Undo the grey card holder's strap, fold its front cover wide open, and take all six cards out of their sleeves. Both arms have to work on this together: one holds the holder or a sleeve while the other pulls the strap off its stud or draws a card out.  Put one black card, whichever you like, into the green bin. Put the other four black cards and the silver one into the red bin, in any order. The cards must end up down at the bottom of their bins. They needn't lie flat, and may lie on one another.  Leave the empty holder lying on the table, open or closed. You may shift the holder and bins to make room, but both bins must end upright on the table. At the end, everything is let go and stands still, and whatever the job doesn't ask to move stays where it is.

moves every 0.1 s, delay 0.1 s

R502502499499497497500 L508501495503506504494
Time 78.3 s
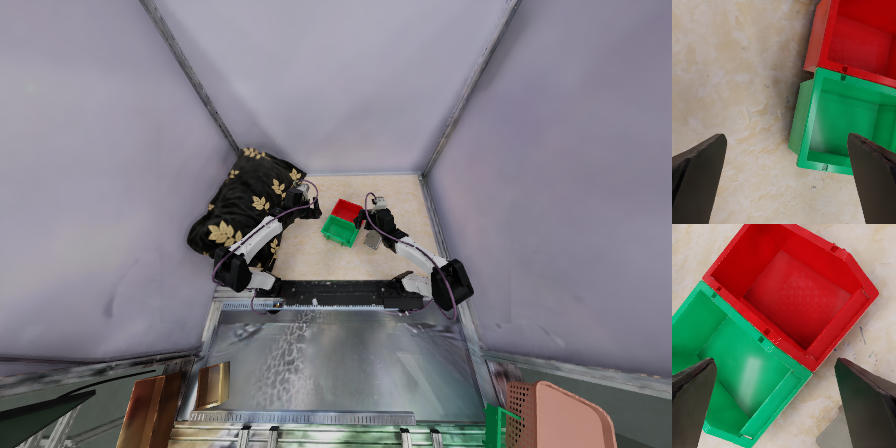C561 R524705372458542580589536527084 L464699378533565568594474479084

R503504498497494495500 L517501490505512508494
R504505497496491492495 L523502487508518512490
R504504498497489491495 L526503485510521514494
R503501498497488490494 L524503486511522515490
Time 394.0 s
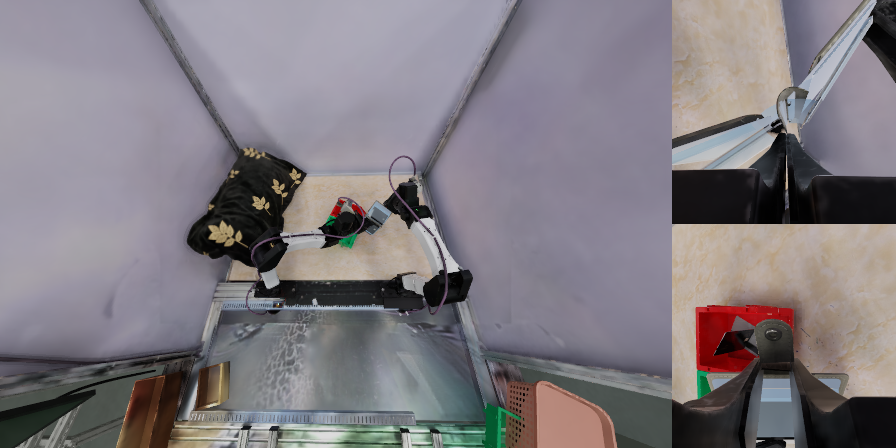C561 R553684380496562578580549465020 L536697360572531562549414486000

L496493496503499499500
L499489498503499498500
L501487500503499498500
L502486500504499498500
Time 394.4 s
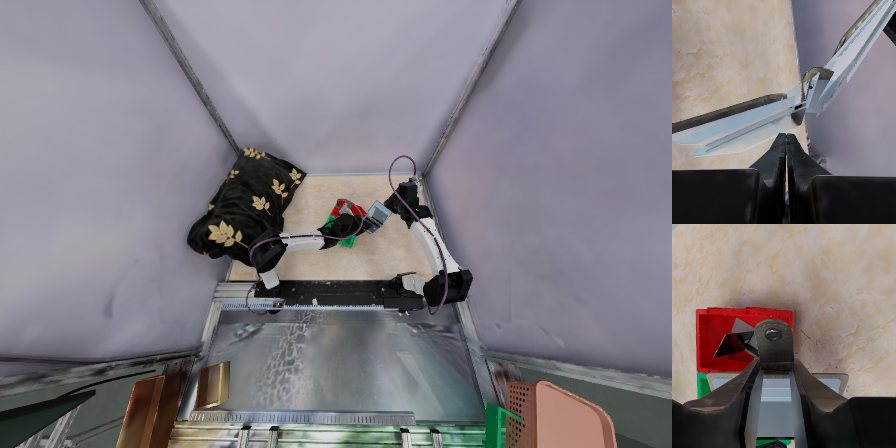C561 R553683380496562579580549465020 L534699359572533562550415487000

L502486500504499498500
L502486500503499498500
L501486501503499498500
L501489502503499498500
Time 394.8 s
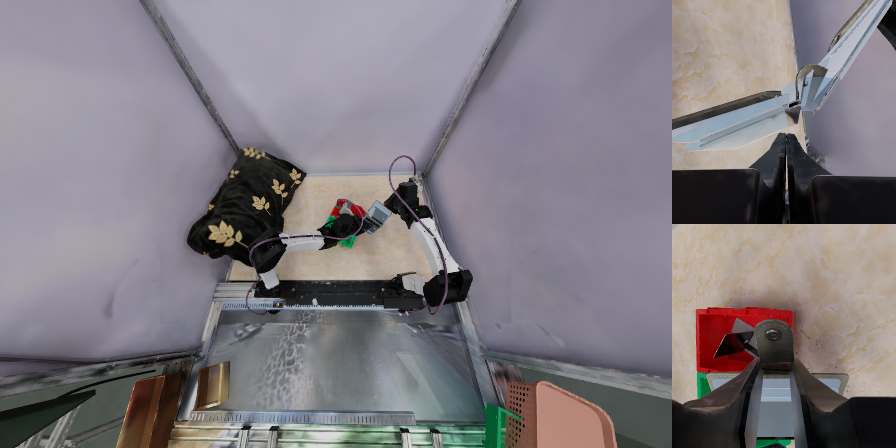C561 R553683380496562579580549465020 L535697359572532562550414486000

L501492503503499499500
L501495502
L502496502
L502496501
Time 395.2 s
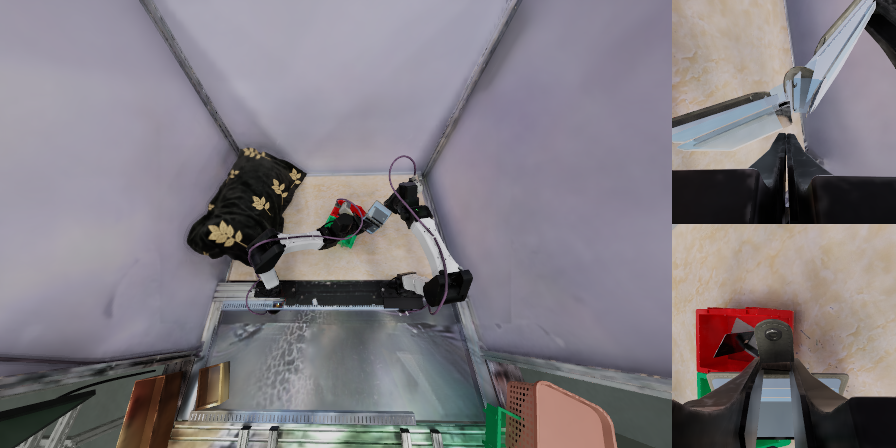C561 R553683380496562579580549465020 L534697359571531563550415485000

L502496501
L502496501
L502497501
L502498501
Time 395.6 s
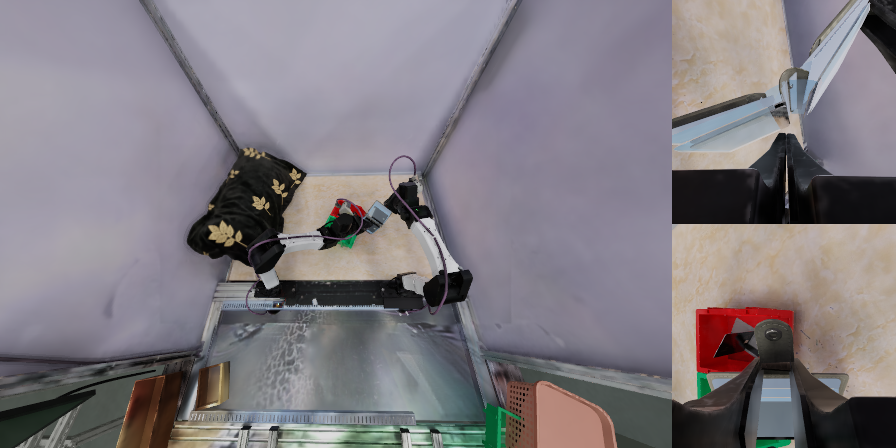C561 R553683380496562579580549465020 L535696359571530563549414485000

hold
hold
L500502500
L500503500
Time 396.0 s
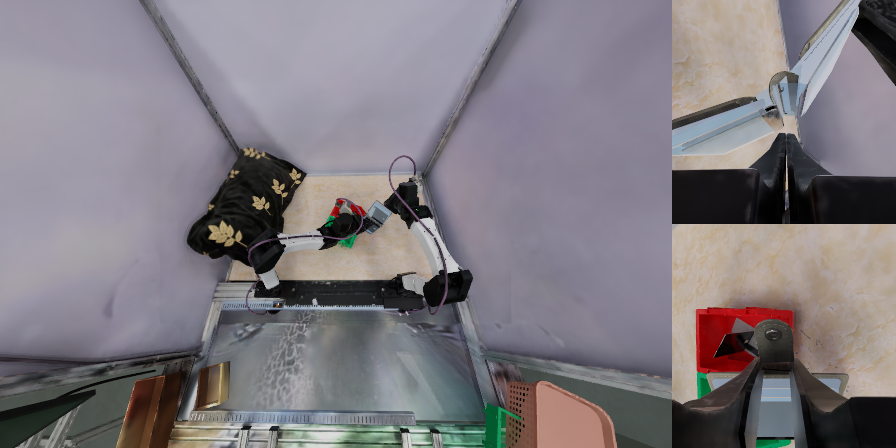C561 R553684380496562578580549465020 L535695360572529563549414484000

L500503500
L500503500
L500503499
L500502499
L500503500
L500502500
L501501500501501499514
L502499500503502498508
L503498501505504497508
L504499501506504498500
L503503502505504499505
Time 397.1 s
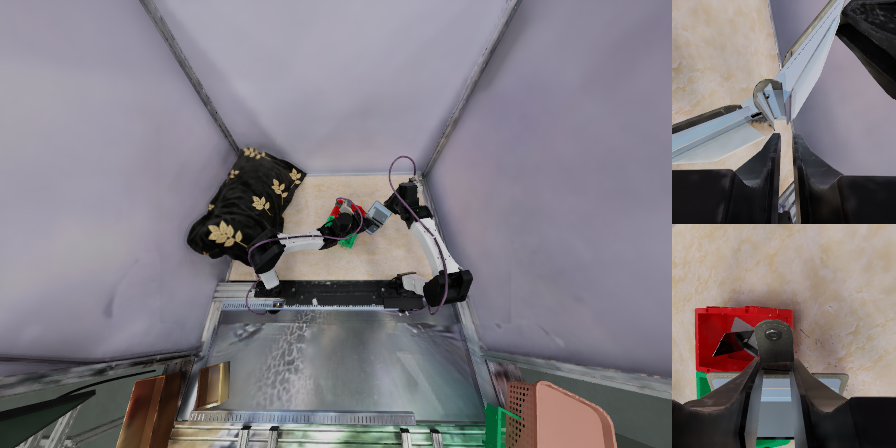C561 R553684380496562578580549465020 L536691360574524563545413480010

L503508502504504500500
L502510503502503501500
L502511504
L501510505
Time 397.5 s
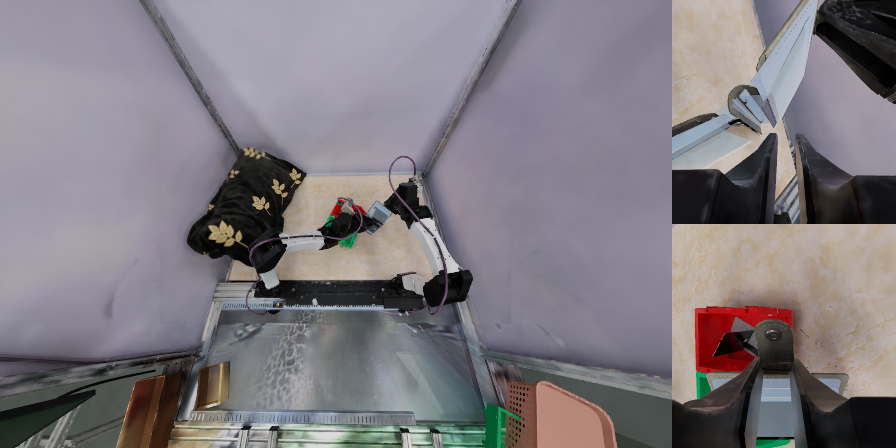C561 R553684380496562578580549465020 L537691360576520562544413475012

L501508507
L501506507
L500504507
L500505505
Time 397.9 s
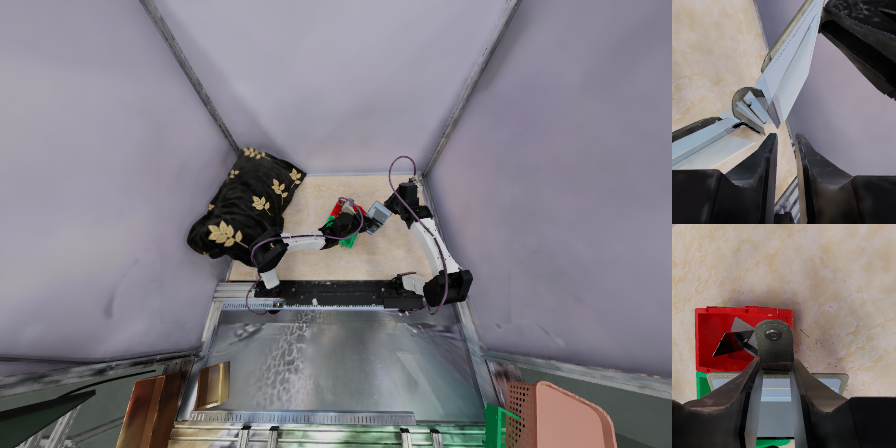C561 R553684380496562578580549465020 L538692360576521562544414475012

L499506505
L499506505
L499506505
L499505504
L499503502
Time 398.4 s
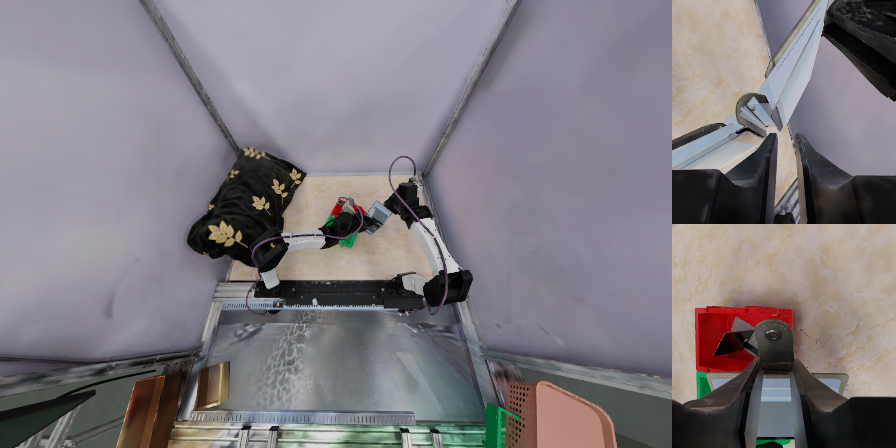C561 R553684380496562578580549465020 L538693361576522562545414475012

hold
hold
hold
hold
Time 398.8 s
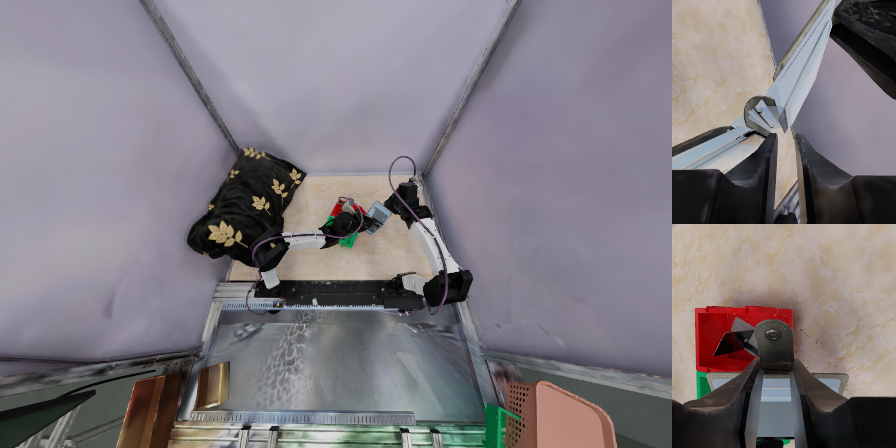C561 R553684380496562578580549465020 L538693361576522561544414475012

L500500501
L500500502
L501501503
L501501503
L501501503
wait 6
L501500501
L501499501
